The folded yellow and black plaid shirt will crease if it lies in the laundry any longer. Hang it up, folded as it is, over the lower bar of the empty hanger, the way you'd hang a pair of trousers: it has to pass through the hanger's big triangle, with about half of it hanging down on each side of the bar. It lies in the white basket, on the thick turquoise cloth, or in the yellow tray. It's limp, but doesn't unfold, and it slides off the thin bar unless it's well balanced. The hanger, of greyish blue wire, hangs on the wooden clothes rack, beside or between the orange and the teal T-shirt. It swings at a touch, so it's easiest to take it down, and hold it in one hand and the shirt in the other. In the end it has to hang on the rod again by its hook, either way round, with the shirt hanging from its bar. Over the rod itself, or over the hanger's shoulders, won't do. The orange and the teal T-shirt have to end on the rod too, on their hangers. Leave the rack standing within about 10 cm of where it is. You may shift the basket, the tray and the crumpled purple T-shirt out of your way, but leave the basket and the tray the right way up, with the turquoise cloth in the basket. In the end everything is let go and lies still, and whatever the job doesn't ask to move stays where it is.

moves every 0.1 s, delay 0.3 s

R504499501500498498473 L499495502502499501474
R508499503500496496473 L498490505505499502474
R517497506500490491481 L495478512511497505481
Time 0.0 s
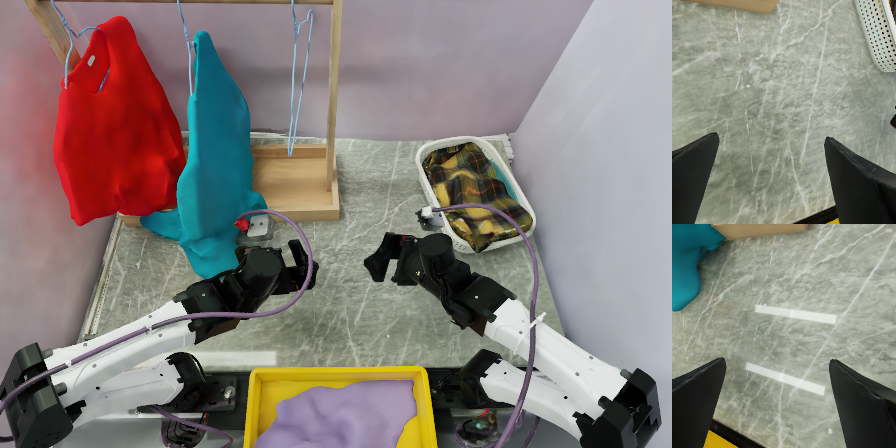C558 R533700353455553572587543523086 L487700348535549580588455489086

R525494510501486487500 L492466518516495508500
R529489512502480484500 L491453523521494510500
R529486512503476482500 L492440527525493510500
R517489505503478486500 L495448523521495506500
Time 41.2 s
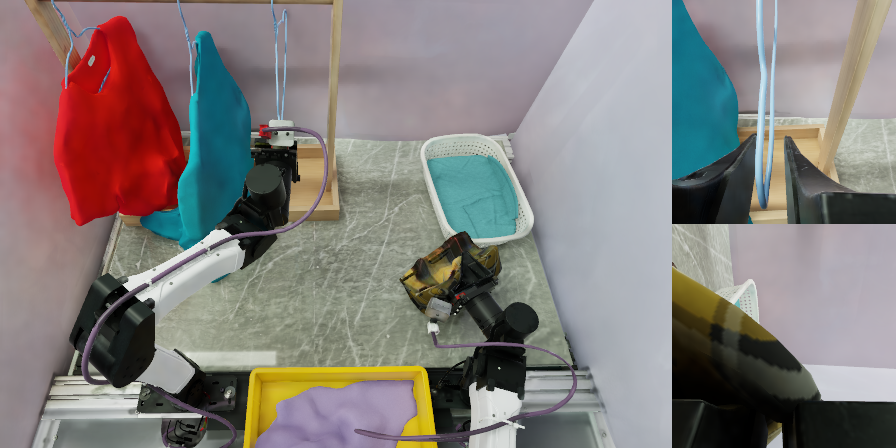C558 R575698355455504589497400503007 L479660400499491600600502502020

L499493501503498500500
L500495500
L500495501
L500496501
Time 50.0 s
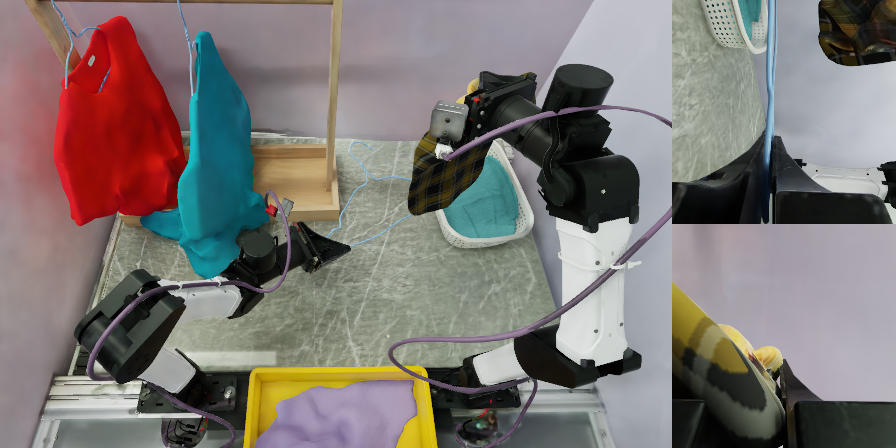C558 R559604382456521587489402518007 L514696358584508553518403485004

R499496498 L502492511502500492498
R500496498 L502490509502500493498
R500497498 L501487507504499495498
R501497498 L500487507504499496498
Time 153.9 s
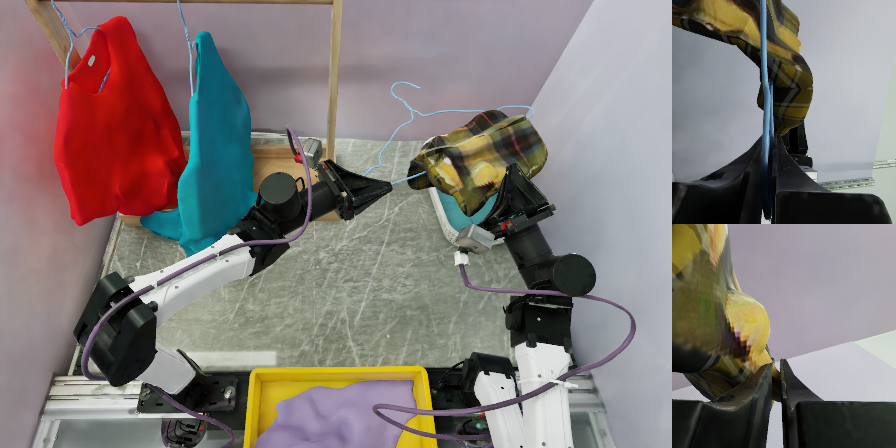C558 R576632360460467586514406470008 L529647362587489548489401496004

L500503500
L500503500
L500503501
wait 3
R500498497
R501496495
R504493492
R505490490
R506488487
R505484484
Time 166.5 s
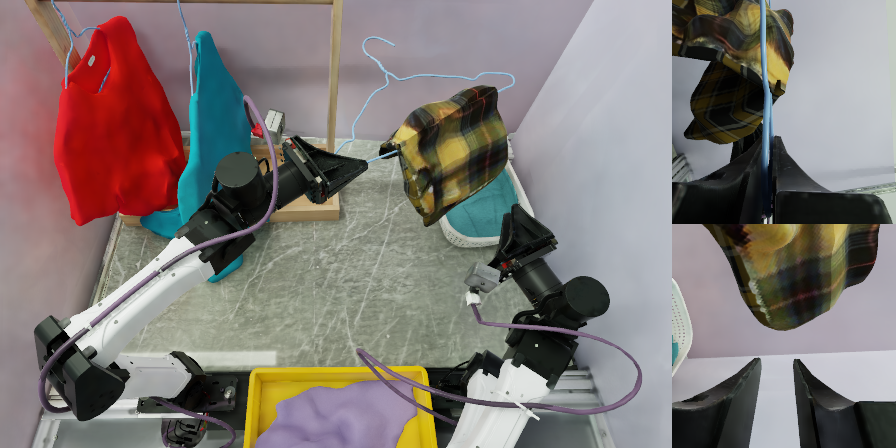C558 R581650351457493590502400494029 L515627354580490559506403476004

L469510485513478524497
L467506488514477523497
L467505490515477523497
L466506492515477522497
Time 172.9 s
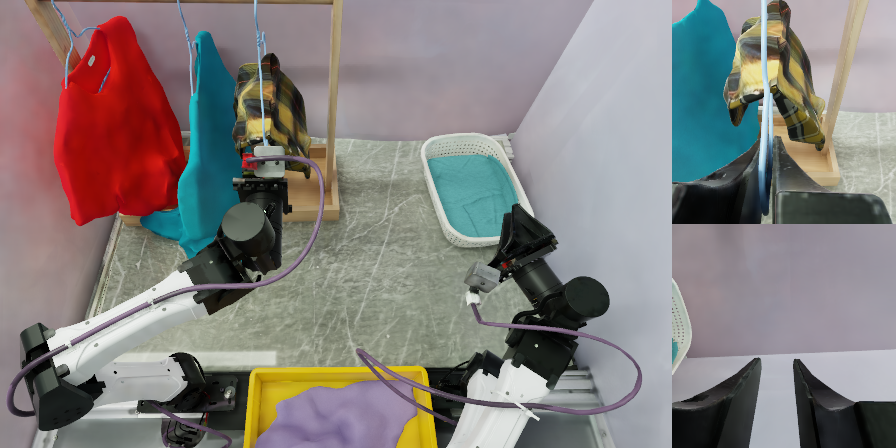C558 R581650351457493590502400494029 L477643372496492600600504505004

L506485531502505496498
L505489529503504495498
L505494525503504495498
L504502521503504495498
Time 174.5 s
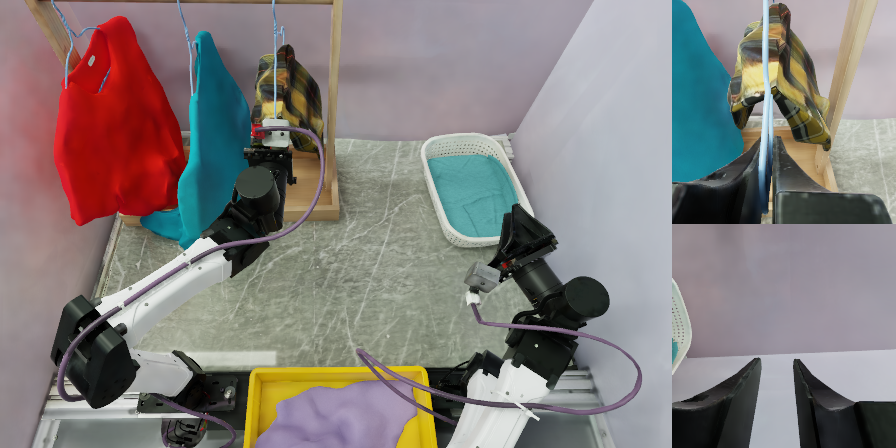C558 R581650351457493590502400494029 L478652392501491600600502499004

L497510501
L497510501
L497510501
L497510501
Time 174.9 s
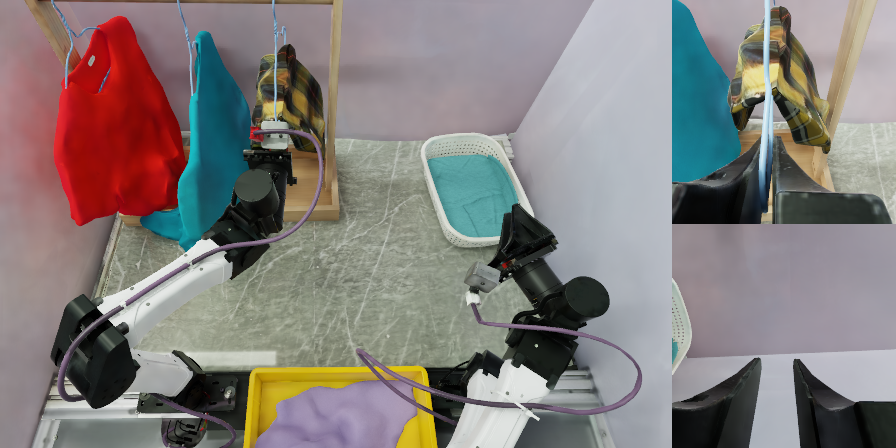C558 R581650351457493590502400494029 L478652392501489599600500499004

L497510501
L497510501
L498509501
L498509500497499501498
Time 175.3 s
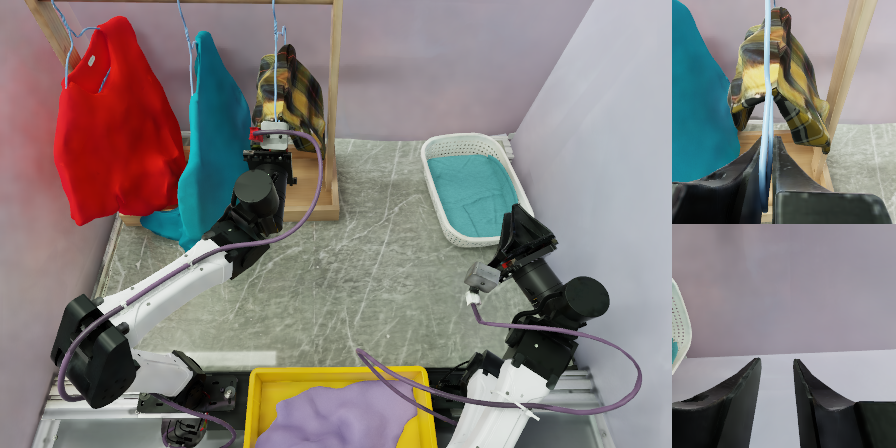C558 R581650351457493590502400494029 L478652392501489599600500499004

L498509500497499501498
L498509500497499501498
L498509500497499502498
L498509500497499502498
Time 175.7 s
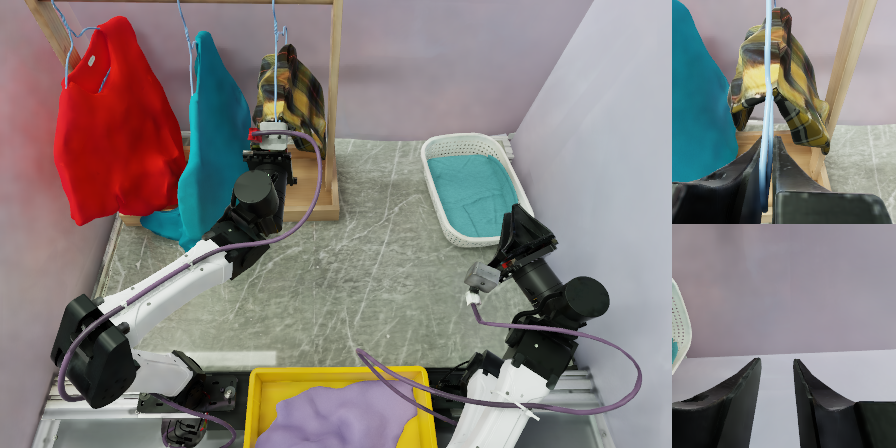C558 R581650351457493590502400494029 L478652392501489599600498499004

L498508500497499502498
L498508500497499502498
L499507500497499502498
L499506500498499502498
L499506500498499502498
L499506500498499502498
L499506500498499502498
L499506500498499502498
L499506500498499502498
L499506500498499502498
L499506500498499502498
L499506500498500502498
L499506500498500502498
L497501500498500502498
L496496500498500502498
L492495499
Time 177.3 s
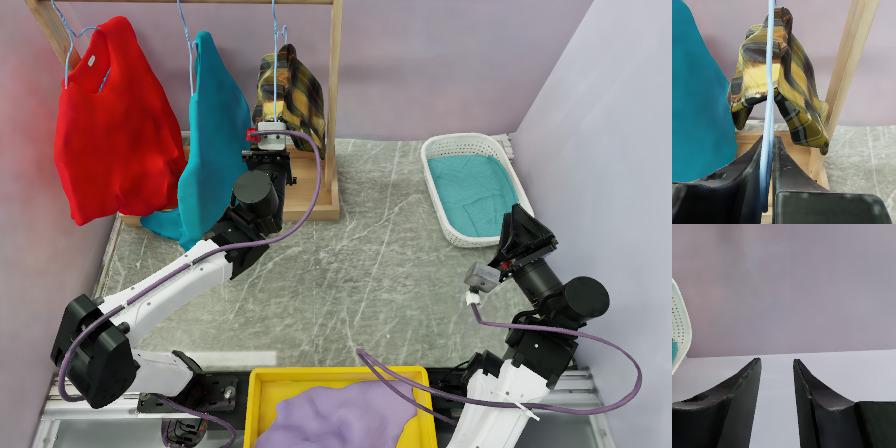C558 R581650351457493590502400494029 L478652392501489599600497499004

L490495499
L492494500
L493497500
L494499500
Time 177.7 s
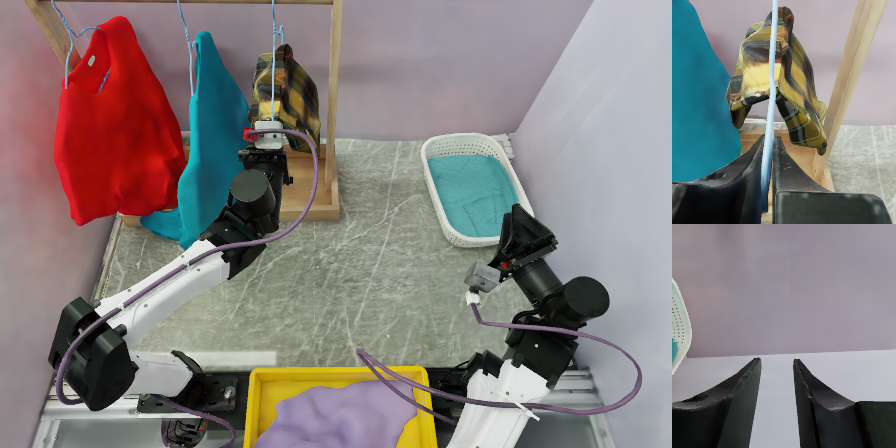C558 R581650351457493590502400494029 L475652392500490599600499500004

L493501500
L494504501
L495507500
L497506500
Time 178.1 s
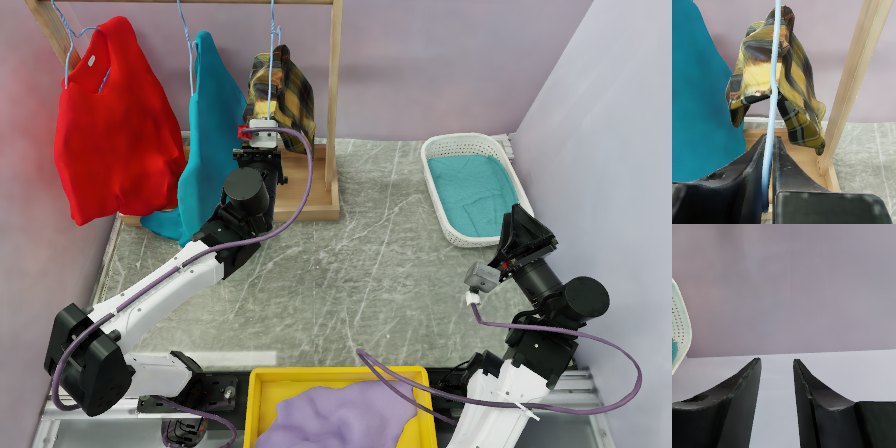C558 R581650351457493590502400494029 L473652392501491600600500499004

L497506501
L498505501
L498505501
L498505501
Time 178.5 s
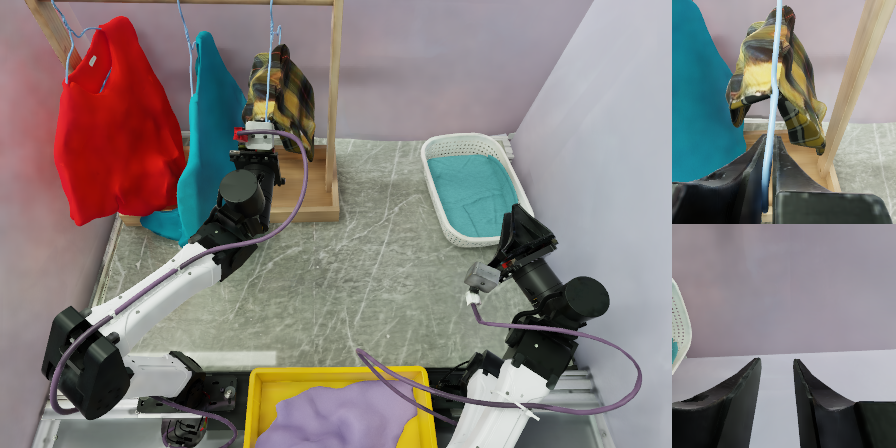C558 R581650351457493590502400494029 L473652391502490599600499498004

L498505501
L498505501
L498505501
L498505501
L498505501
L498505501
L498504501
L498504501
L498504501
L498504501
L498505501
L498498501
L498491501
L498485501
L498479501
L498479501
L499479502
L500485502
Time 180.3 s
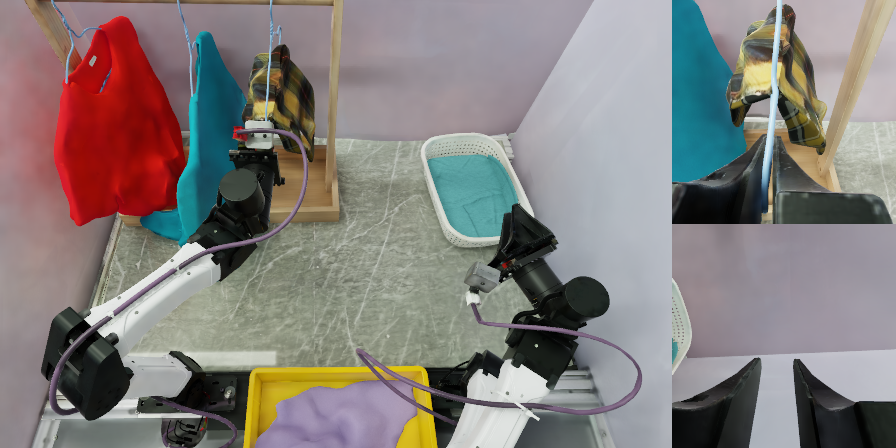C558 R581650351457493590502400494029 L472652391501492600600499499004

L500488502504500499497
L500491502504500498497
L500494502504500499497
L500498502504500499497
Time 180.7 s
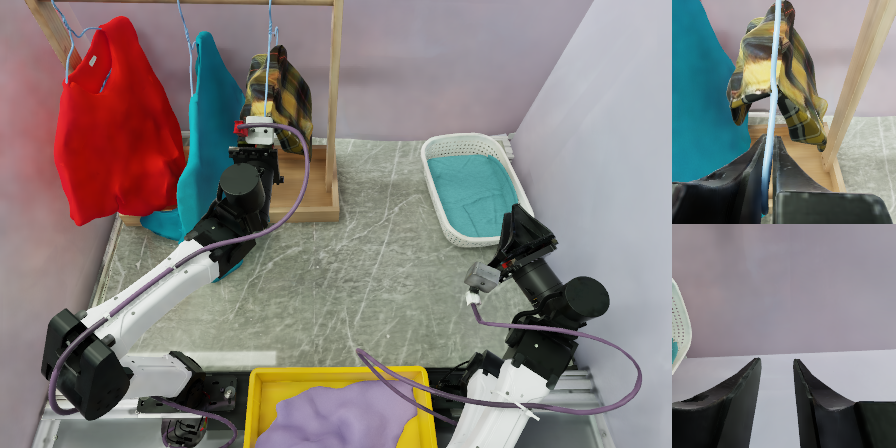C558 R581650351457493590502400494029 L472652391501494600600501499004

L500500502503500499497
L500502502
L501503502
L501502501
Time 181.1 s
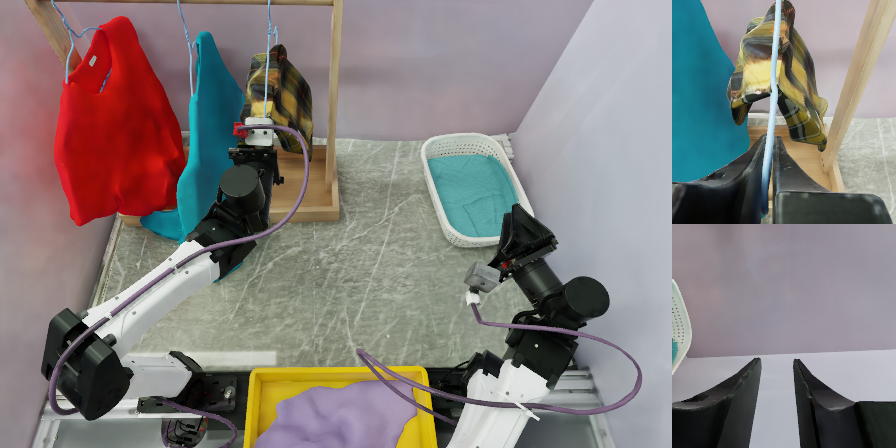C558 R581650351457493590502400494029 L472652391500493600600500500004

L500501501
hold
hold
hold
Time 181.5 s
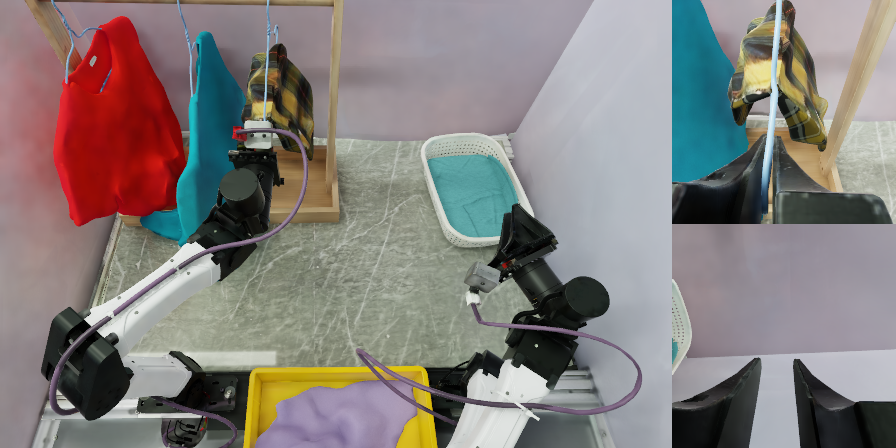C558 R581650351457493590502400494029 L472653391500491600600499500004

L500500501501500501532
L500501501501500501532
L501498501502501501527
L505477502507503497500
L506470502509503495500
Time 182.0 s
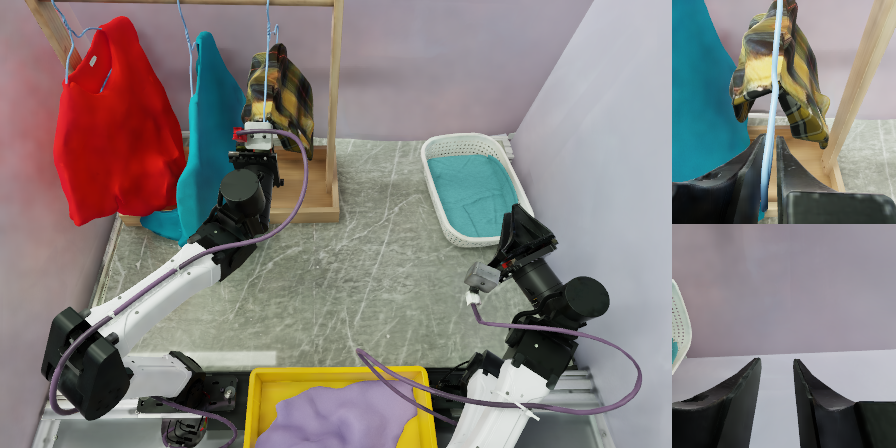C558 R581650351457493590502400494029 L471660391498499600600504502034

L506471502509503495500
L506471502509503495500
L505474494509502495500
L503483486506502497500
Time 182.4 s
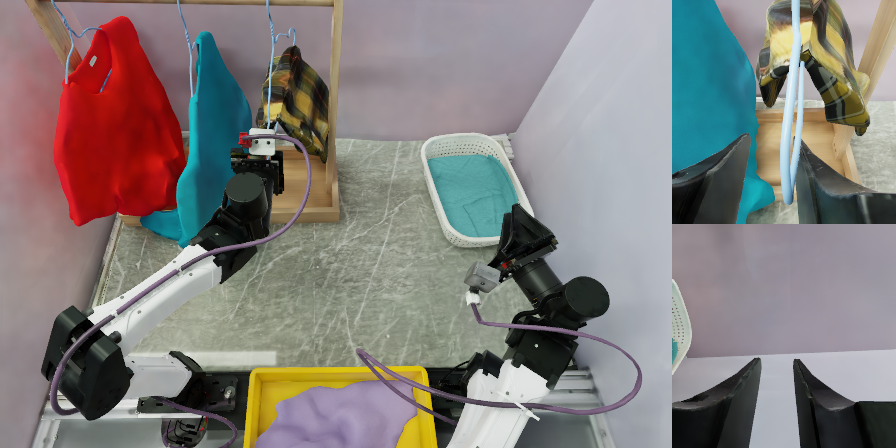C558 R581650351457493590502400494029 L470661391498499600600504502035

L502493471503501498500
L499499459
L497504459
L493511463
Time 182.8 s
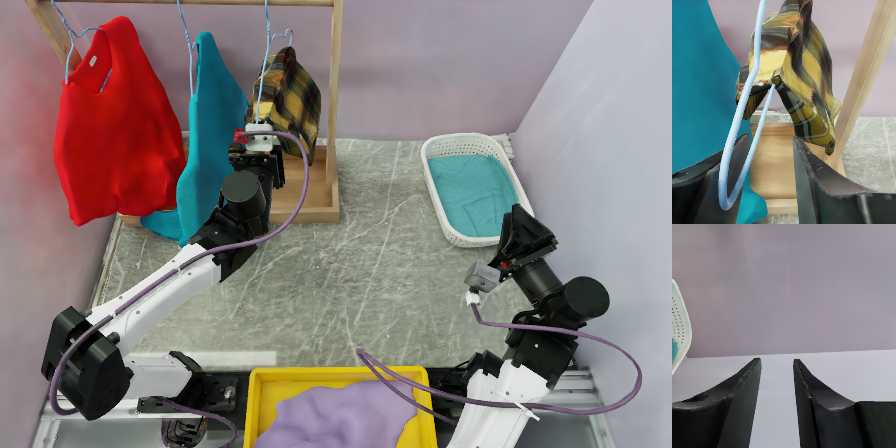C558 R581650351457493590502400494029 L472654390500492600600500500035

L493516471497497503500
L494521474496497504500
L495520477496497504500
L494519480496497504500
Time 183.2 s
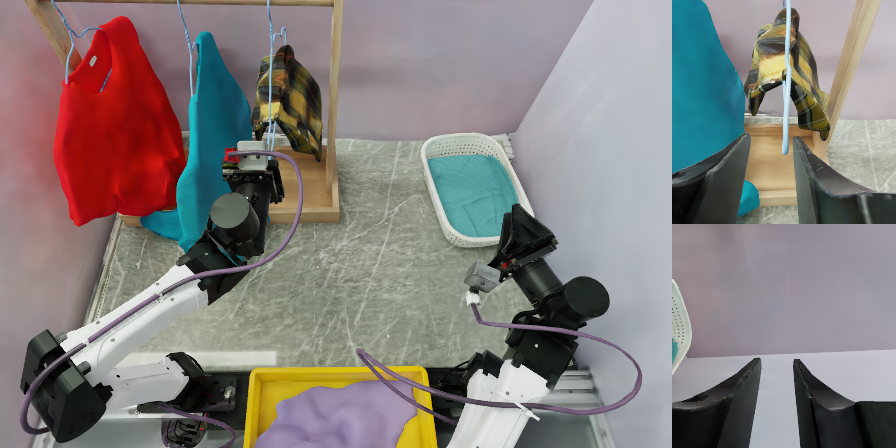C558 R581650351457493590502400494029 L472651378501488599600496498035

L494519485496497505500
L495519488496497505500
L495520489496498505500
L497520488496498505500
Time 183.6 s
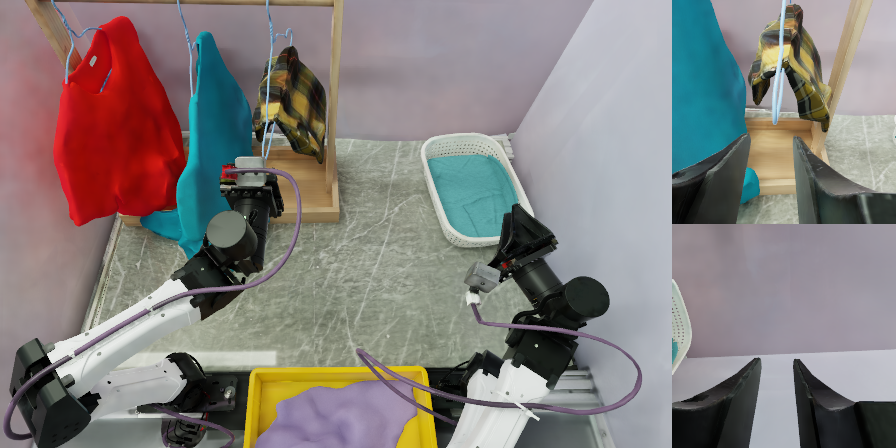C558 R581650351457493590502400494029 L472651372501488599600495499035

L497519487496499505500
L497517487496499504500
L496517490496499504500
L496519493496498505500
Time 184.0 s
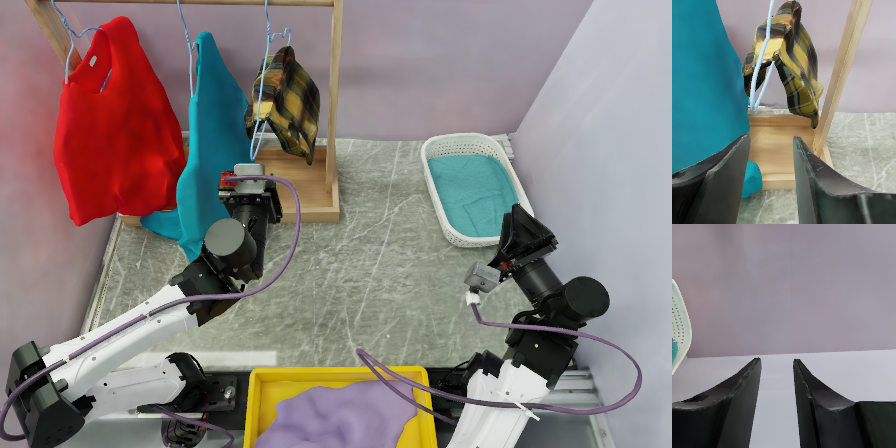C558 R581650351457493590502400494029 L472652369500488599600496499035

L497521496496498506500
L499521497496499506500
L499519497496499505500
L499517497496499505500
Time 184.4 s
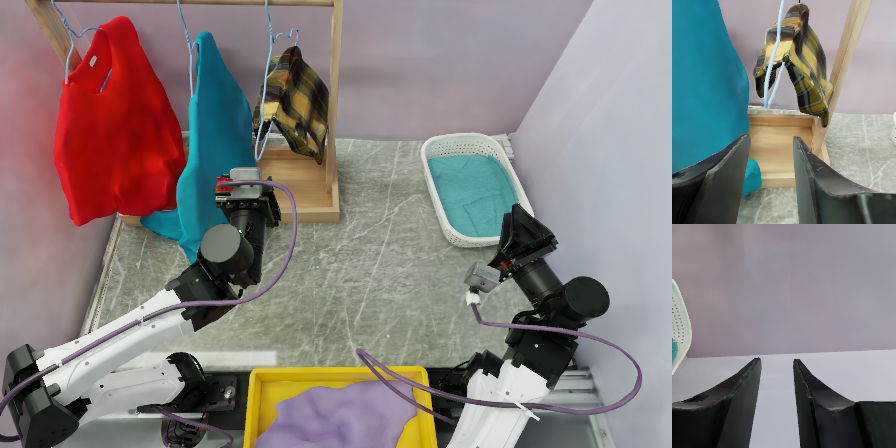C558 R581650351457493590502400494029 L471651368499488599600495500035

L499515498497500504500
L499511498498500503500
L499506499
hold
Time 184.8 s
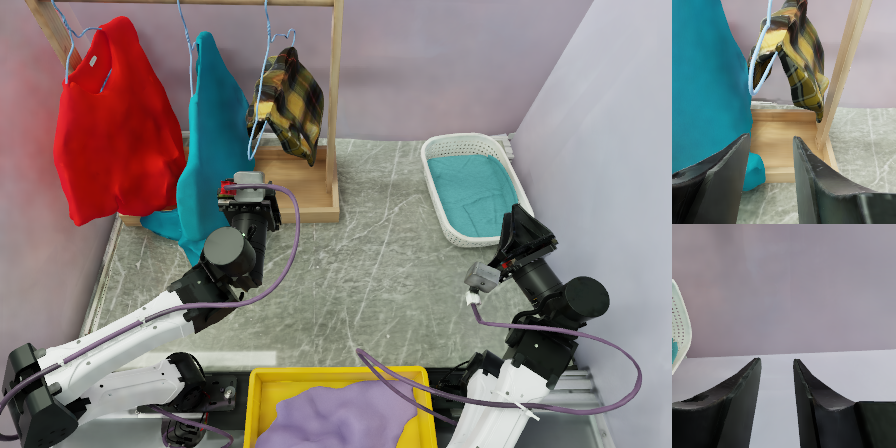C558 R581650351457493590502400494029 L471654367499490599600498501035

hold
hold
hold
hold
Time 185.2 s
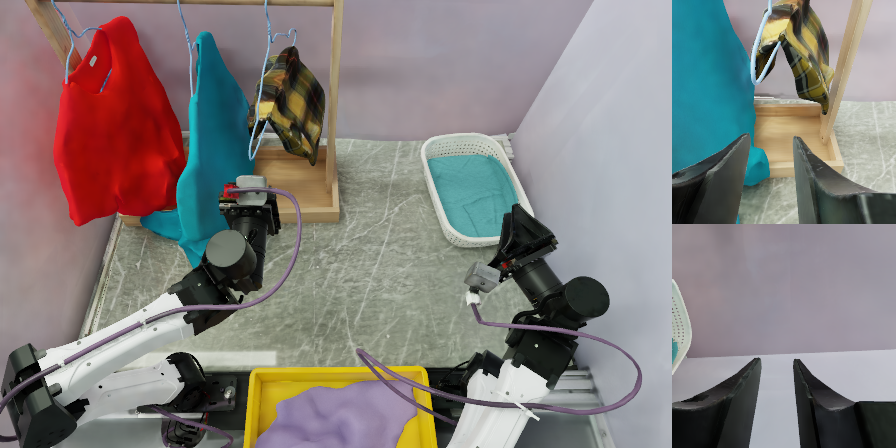C558 R581650351457493590502400494029 L471656367499491600600500501035

hold
hold
hold
hold
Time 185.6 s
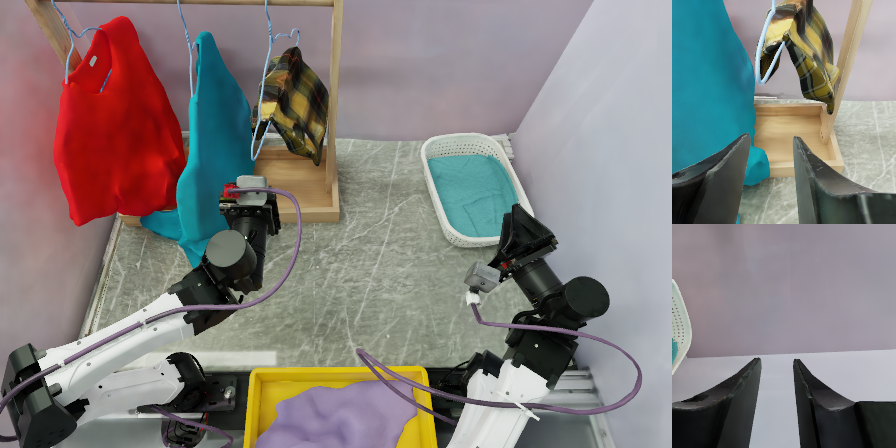C558 R581650351457493590502400494029 L471656367499491600600500501035

hold
hold
hold
hold
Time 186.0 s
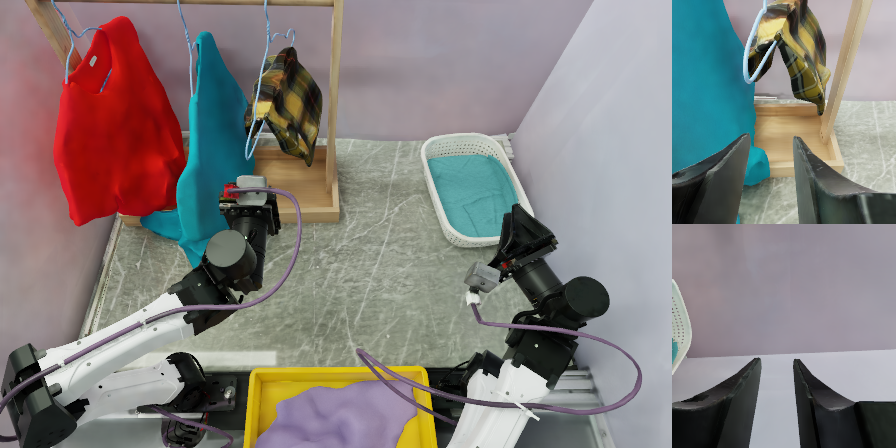C558 R581650351457493590502400494029 L471656367499491600600500501035

hold
hold
hold
hold
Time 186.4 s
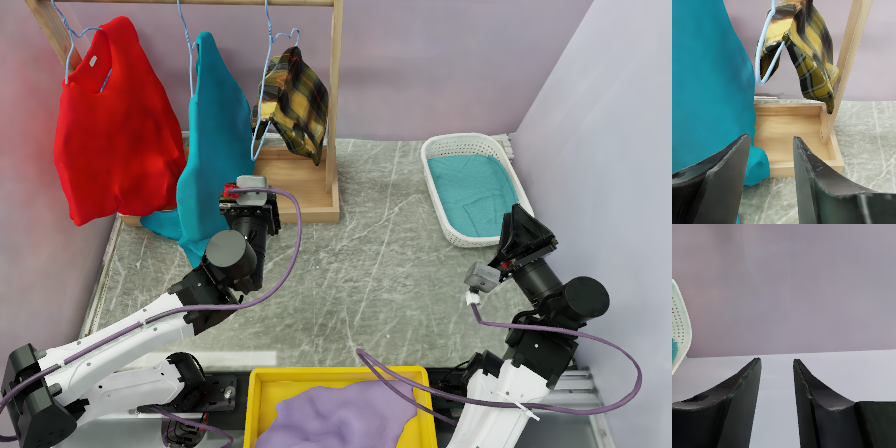C558 R581650351457493590502400494029 L471656367499491600600500501035

hold
hold
hold
hold
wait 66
done
